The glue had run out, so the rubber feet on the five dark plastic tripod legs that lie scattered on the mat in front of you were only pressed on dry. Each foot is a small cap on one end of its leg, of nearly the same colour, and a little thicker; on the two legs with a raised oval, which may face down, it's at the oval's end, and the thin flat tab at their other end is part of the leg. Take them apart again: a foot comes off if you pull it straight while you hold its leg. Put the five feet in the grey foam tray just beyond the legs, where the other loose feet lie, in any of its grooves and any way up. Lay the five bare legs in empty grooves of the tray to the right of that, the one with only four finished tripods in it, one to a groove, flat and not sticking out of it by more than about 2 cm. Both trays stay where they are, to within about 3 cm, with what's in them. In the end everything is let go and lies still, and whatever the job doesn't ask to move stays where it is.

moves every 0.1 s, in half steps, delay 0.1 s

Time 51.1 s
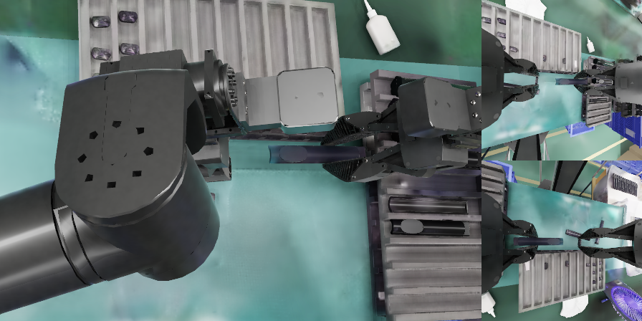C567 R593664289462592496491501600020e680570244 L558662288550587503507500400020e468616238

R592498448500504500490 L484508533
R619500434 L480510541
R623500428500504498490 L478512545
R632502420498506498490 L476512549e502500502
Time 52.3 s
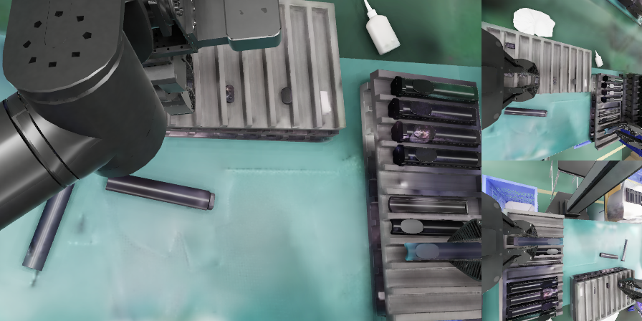C567 R639668262460592498495500600020e684530230 L549670307550587504508500400020e468615240

R502504498
hold
hold
hold
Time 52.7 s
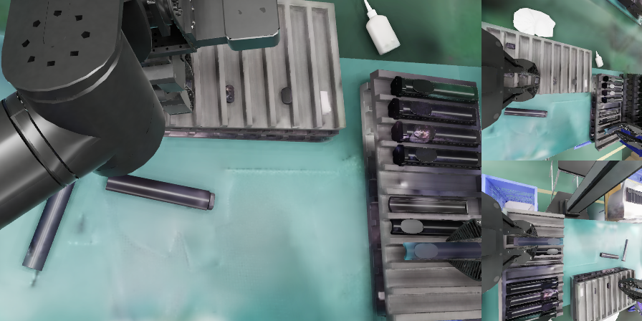C567 R639668262460592498496500600020e684531230 L549670307550587504508500400020e468615240

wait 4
R500500498500502500514 L500500500500500500514
R500500500500502500511 L500500500500500500510
R500488498500500500509 L500492500500500500507
R500476500 L498486498
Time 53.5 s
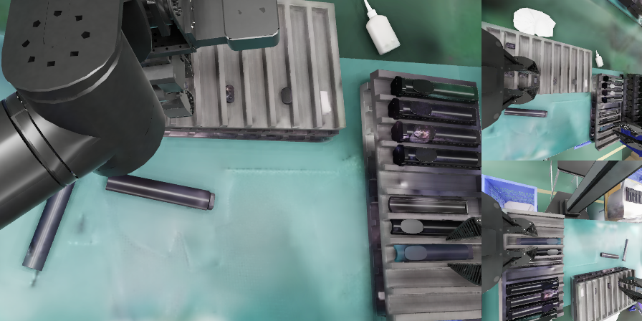C567 R639668261460592498496500600029e684530229 L549670307550587504508500400029e468615240

R490460502500492500500 L492478496500498496500
R480450507500484498500 L484476495502494494500
R449462514504456494506 L477476489502492492506
R421478520506430492506 L477476485502492490506
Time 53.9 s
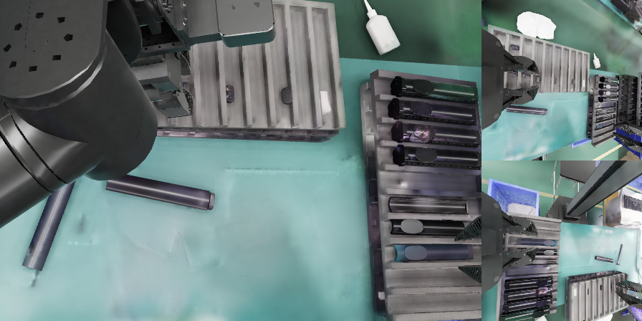C567 R636660261465593491481502598031e683530230 L547666306553585506511500401030e465615237

R387496525508412494505 L473478485502492490500
R379512528510404492500 L471480483502490490500
R371516528510404496500 L469480481502490490500
R373516530512408499500 L469482481501490488500
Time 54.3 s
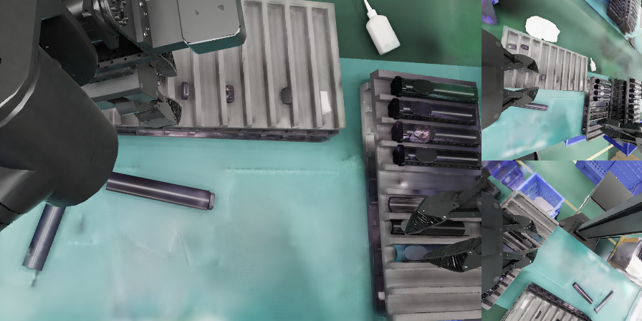C567 R615662264484596476423503564036e682555237 L542661302559580510517500402034e461616227

R373520534514404501500 L467482482501490488500
R367522534516400501500 L465484480502488490500
R363524534516396503500e364652596 L465484482504488490500
R361522530516392505500 L465486480503488488500
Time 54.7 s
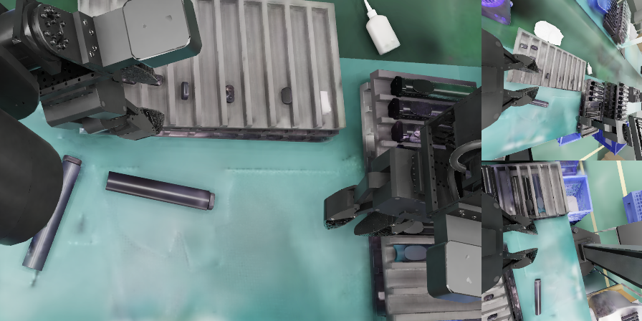C567 R591667268501598480400500495036e665593249 L536658299564575516525500403034e458615215

R365524532516392505500 L463486480503488488500
R367524530514392507500 L463486480503488488500
R371524530512392509500e345488619 L463484480503488488500
R373524528510394510500e341466606 L463484480503488488500
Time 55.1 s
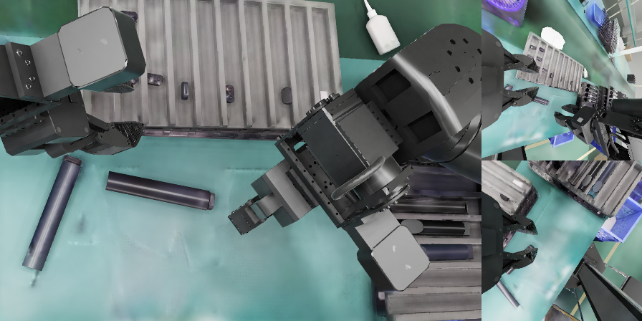C567 R563672273504600493433498426036e635604269 L529655295569568523532500405034e457613201

R405524528510414508500 L465486480505488488500
R427522521506438506500 L465486480504488490500
R453520512502460504500e431488515 L465488480504488490500
R460514506500472504500e455474524 L467486484506488490500
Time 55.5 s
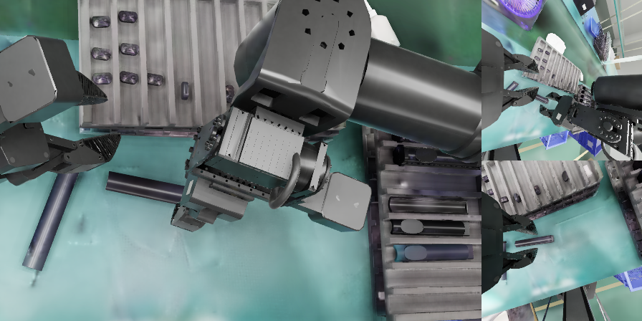C567 R547677276501600499477499403036e613600280 L523652291573562531539500408034e459610188

R480512509502482502500 L471490485504490492500
R488510509502488500500 L477490487502492492500
R494506500 L488492493502496496500
L494498496
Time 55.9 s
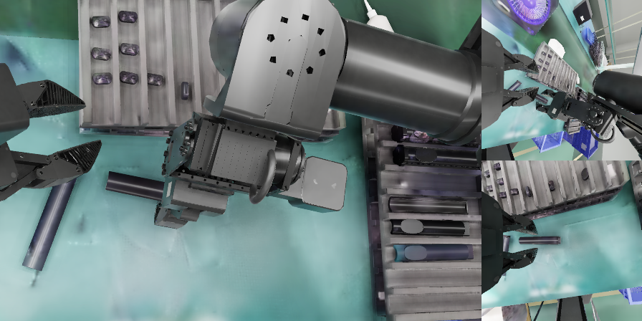C567 R544679278501600500487500401036e608597282 L518650289574557536544500410034e462608181

hold
hold
hold
R500506502
R502514502500502502500
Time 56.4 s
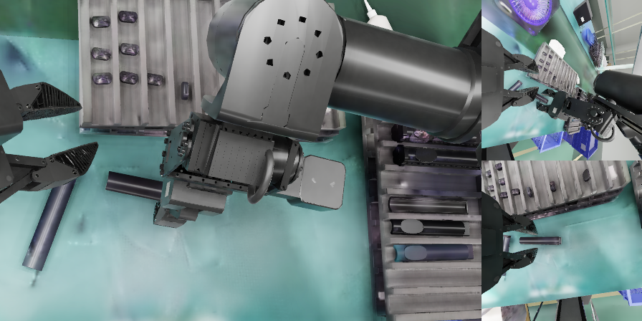C567 R544680278501600500487500401036e608597282 L518650288574557536544500410034e462608180

R504520502
R504524500e506492508
R500516500e503480516
R504510506
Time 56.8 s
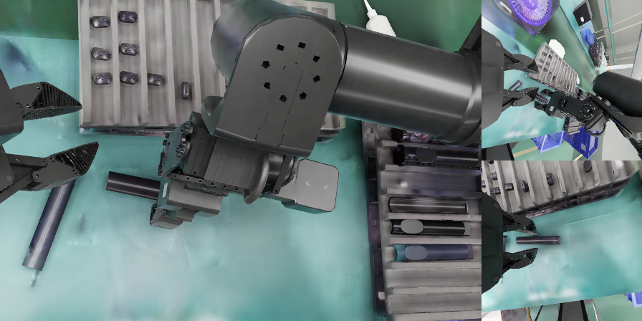C567 R544684278499600500486499401036e609597282 L518650288574557536544500410034e462608180

R504506504502500498464
R504502500500502500464
R502500500500500500474e501470522
R500500500500500500481e499460528
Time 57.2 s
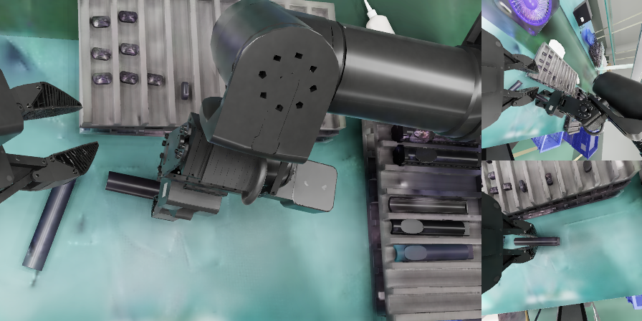C567 R544685278499600500484499401020e609595284 L518650288574557536544500410034e462608180

R506490504502498498481 L508502500
R504478502500498498481 L516504499
R498452500 L526506497
R496432504e504430540 L530506499
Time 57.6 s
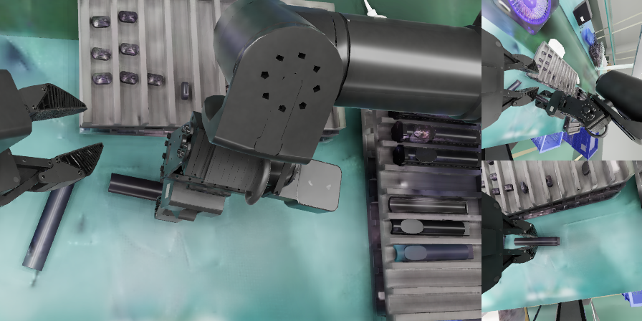C567 R545680278501600499486499401020e609588288 L521651288573558536544500410034e463608180

R500422508502508502490e512418543 L536508498
R513422513504512500490 L538508496
R527442517502538498490 L542508496
R533458518502560498490 L542508496
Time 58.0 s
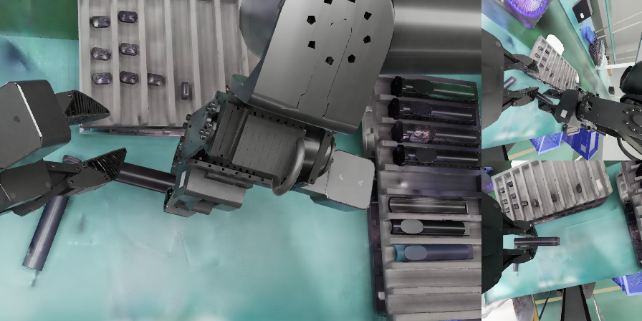C567 R545665279499600500473500404020e615579293 L527653288573558536544500410034e465609180

R551482522500582498490 L546508496
R555494519498596498490 L546510496
R559502517496600498490 L548508496
R553500516498602500490e602538445 L546510496
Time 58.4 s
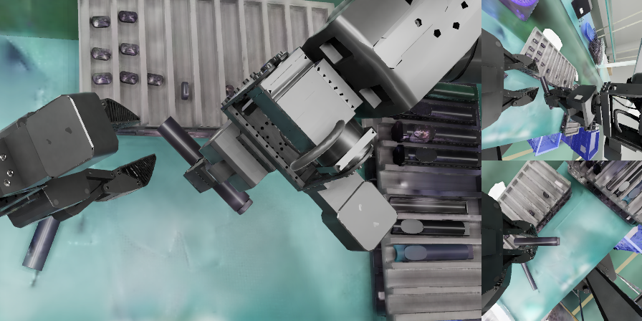C567 R555662284500600501420501440020e633580289 L535655287573558536544500410034e467611181

R551500516498602502490e591540438 L548508496
R547502510498600504490 L548510496
R547500514498598502490 L548510496
R545500512498598502490 L548512496
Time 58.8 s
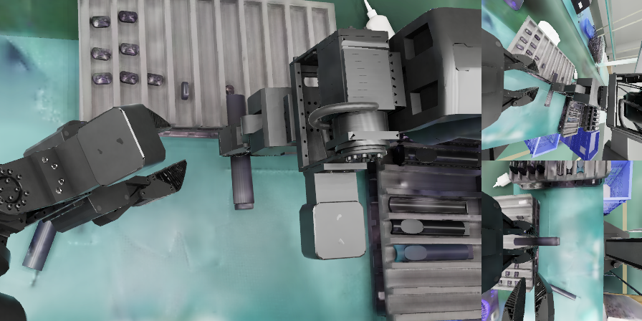C567 R565662289501600500400501509020e648587278 L544656287573557536544501410034e470613183

R545500516500598502490 L548512496
R545500514500598502490 L548512494
R541498514500590502490 L546510494
R535500514500584502490 L544510496
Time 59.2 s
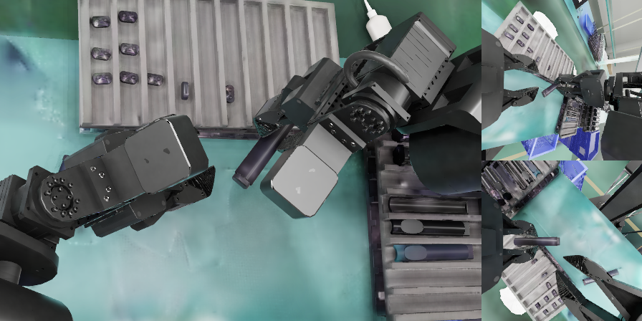C567 R575662293501600500430501571020e653592270 L553659286573557536544500410034e474615184

R525500511500560502490e494498508 L536508496
R512500507500538502490e495486518 L530508497
R508496510504518500490 L516506497
R502498506504506500490 L508502500
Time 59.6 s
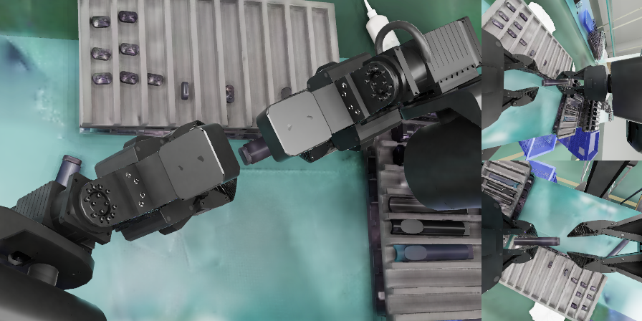C567 R579662295500600499456501590020e653593270 L559660285574557536544500410034e476617185

hold
R498500504
R498500504
R500498504
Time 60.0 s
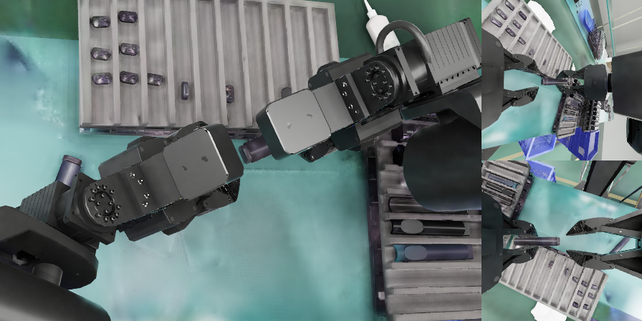C567 R578662295500600499456501590020e652592270 L559660285574557536544500410034e476617185

hold
hold
hold
hold
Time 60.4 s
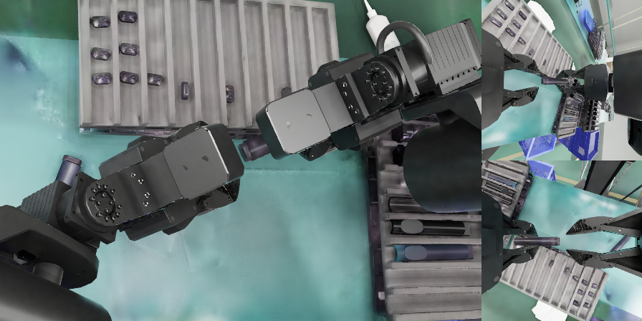C567 R578662295500600500456500590020e652592271 L559660286574557536544500410034e477617186

L508504502
L514508503
L524510507
Re501480516 L531512511500498500500
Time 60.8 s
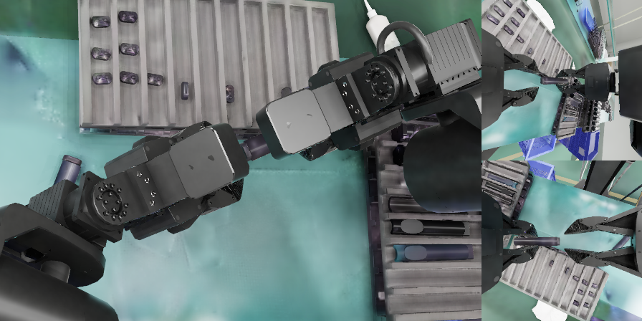C567 R578662295500600500456500590020e652591271 L561661286573558536544500410034e478618187

Re501476520 L526506509
R502498504 L518502505
L506500504500500500479e489502515
L502500502500500500479e483500513
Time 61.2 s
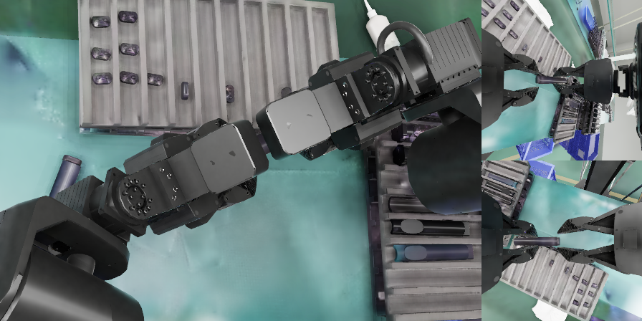C567 R578662295500600500456500590020e652589273 L565662288573557537545500411031e480619189

L498500500500502500484
Re499482516 L502498498500500498494
R506500504e505480512 L496500496500500498494
R512498507 L490498492500500500494
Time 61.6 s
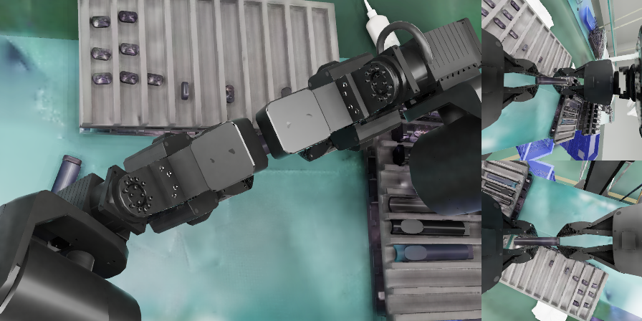C567 R578662295500600500456500590020e653588273 L565662288573557536545500410021e478619190

R523502513 L477500487500500500504
R537502520 L465502486
R543504526502508498490 L463508488
R537504524502508498490 L468510492
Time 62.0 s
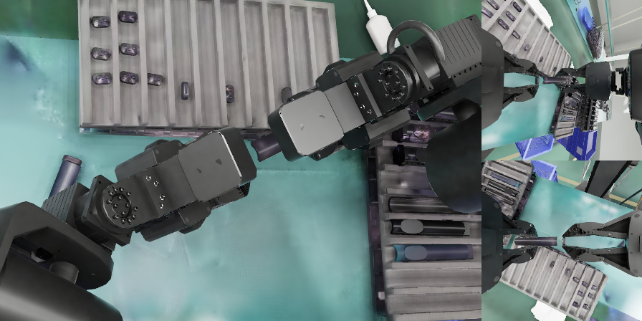C567 R584662298500600501456500590020e656586272 L560662285574557536545500410020e476617187

R504502502 L490498494
Re500490508 L494500498
Re498490508
hold
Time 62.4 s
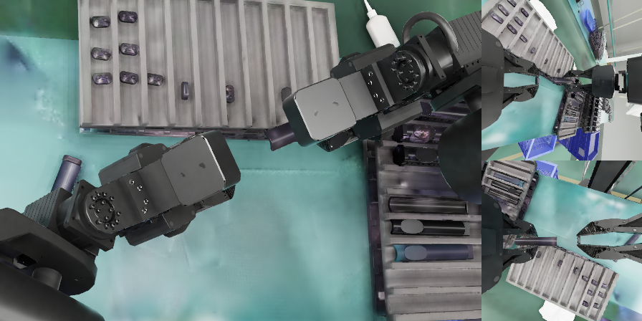C567 R585662298500600500457500590020e658585272 L559662285574557537545500410020e474616185

hold
hold
R506494492 L498500506500504500500
R511488487500502500490 L499500514500508500500
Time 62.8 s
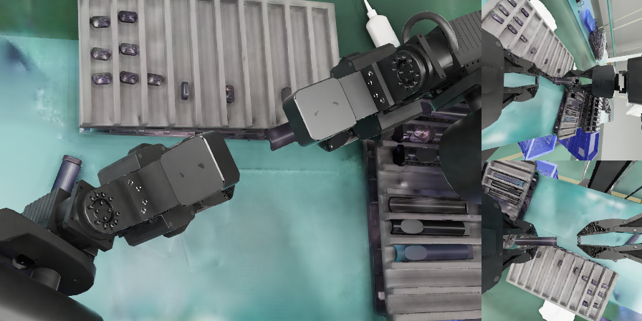C567 R585662298499600500457499590020e659584271 L559662284574557535543499410020e474617187

R535488470500508500490 L495502526500508502500
R552490454498512500490 L495502530500510502500
R575498428498518500490 L496504534500512500500
R586502418498520500490 L496504536502514500500
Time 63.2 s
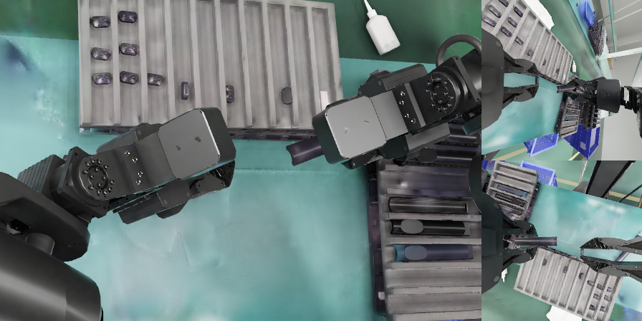C567 R595659290499600501465498594020e667580263 L559662289577557529536499407020e472619194

R594508406496520500490 L494504542502516502500
R594506410498522502490 L494504544502516502500
R590506412498522502490 L494504546502516502500
R586504416496522500490 L494508544500518502500
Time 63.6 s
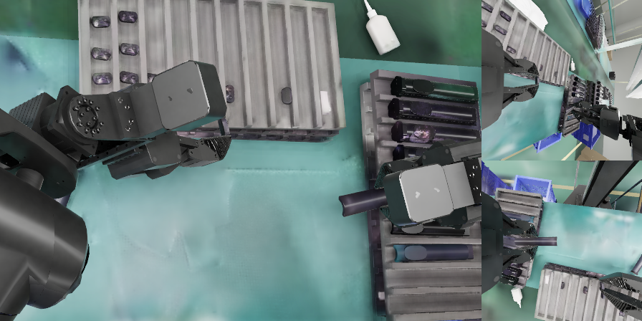C567 R613661273498600501479499598020e680569245 L558663296580557520525499403020e471621206

R584504422496520500490 L494508544500518502500
R583502430500518500490 L494510544500516500500
R579510438500518498490 L496516540500514500500
R571518441498516498490 L496522538500514502500
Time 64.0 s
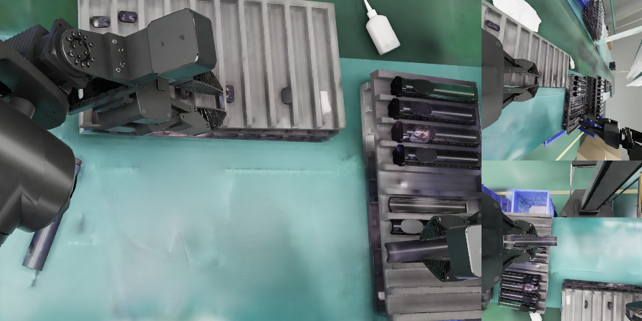C567 R628662259497600501492499600020e686549232 L557665304581557510513499401020e470621218

R550526456498512498490e497450486 L499522526500510502500
R533530470498508498490e498484504 L501522518
R511522487 L502518506
R508514496 L502510502
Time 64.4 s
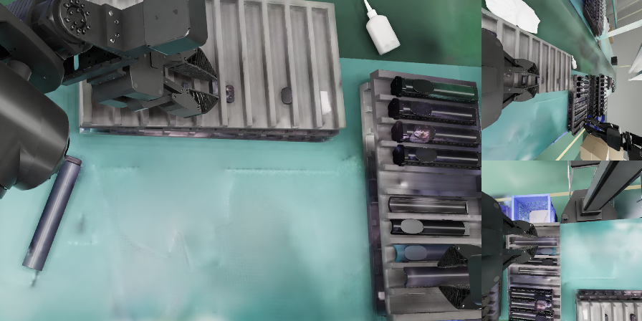C567 R635667253497600500497500600020e686541229 L557669308581558507509499400020e470621224

R500506498 L502504502
hold
hold
hold
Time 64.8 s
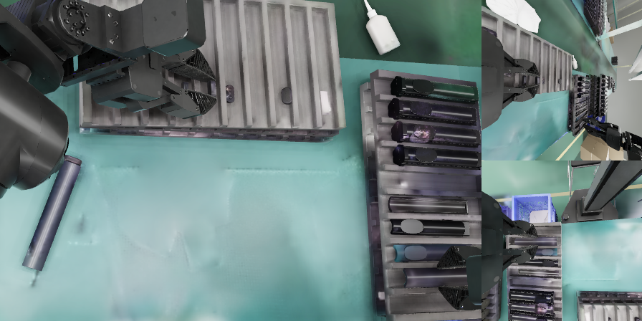C567 R635668253497600500498500600020e686542229 L557670308581558507509499400020e471621224

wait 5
R500500500500500500514 L500500500500502500514
R500500500500500500511 L500500500500502500510
R498492502500500500509 L498492498500504500508
R494484502 L496482496500506500500
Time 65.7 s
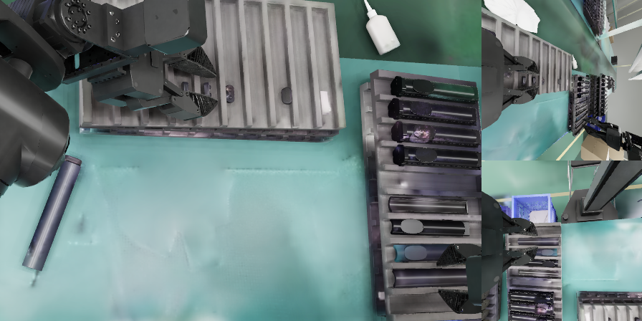C567 R635668253497600500498500600029e686541229 L557669308581558505507499400029e470620227

R479476513500504508500 L481476489500526510500
R465472522501510514500 L467474482501544518500
R454472536503514516507 L447482478509570528505
R440476543505516520507 L434496469512590533505
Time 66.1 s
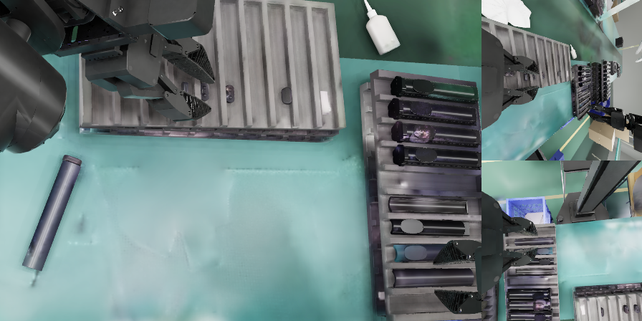C567 R629663254489599498505502600031e686540228 L552665302573566481476500403030e467616237

R426482547505516526505 L424504469520596535500
R426486547505518526500 L422506470524600533500
R426490547507520526500 L422508466529600529500
R426490543507518526500 L426506467533600522500e487446561
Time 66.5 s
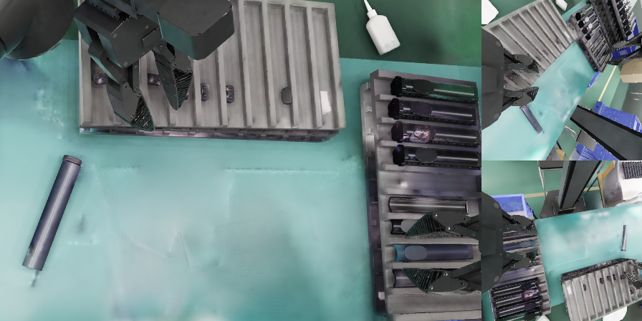C567 R613660263471596505517501598035e686543228 L537665295531584456418501443034e464606254

R428492539507518524500 L426506465537600516500e472448545
R426492539507520526500 L420506466539600514500
R422490540507520526500 L434520469532586507500
R426492539507520526500 L449532472526572499500
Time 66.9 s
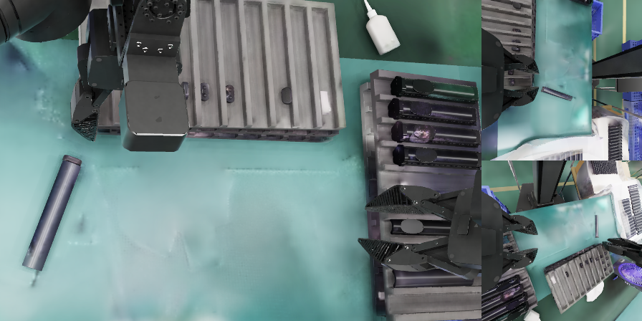C567 R599658270457589513529500596035e686548231 L525667289500595468400501502034e461599260

R428490535509516524500 L465550482514542499500e482480505
R437496531509516522500 L479560489506522500500e492484510
R449496520507512516500 L484550499504510504500
R467500512502510510500 L490536498
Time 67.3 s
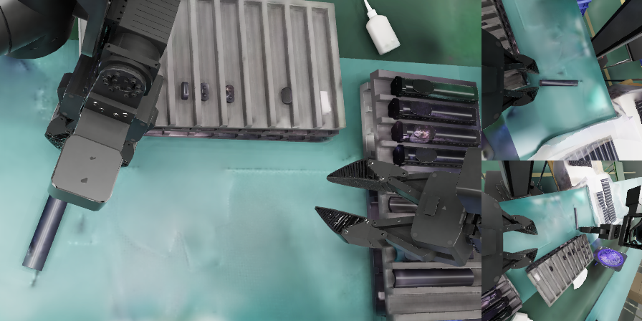C567 R584657277445579526542500591035e686555234 L519677286493598479405499530034e459597261

R482498507500504506500 L500518498
R496500502 L498508498e498492506
Le496488508
L494500502
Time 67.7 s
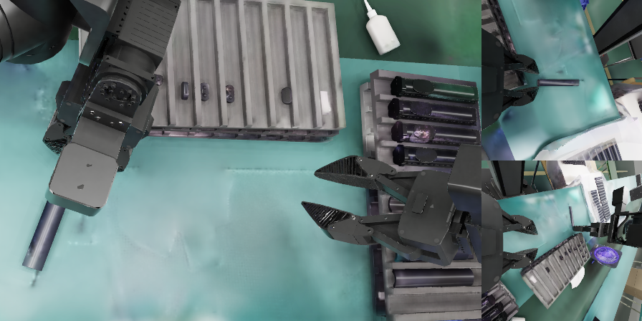C567 R582656278443578527543501590035e685558236 L519680285493597479405500530034e459597261

L496500500
L496500500
hold
hold
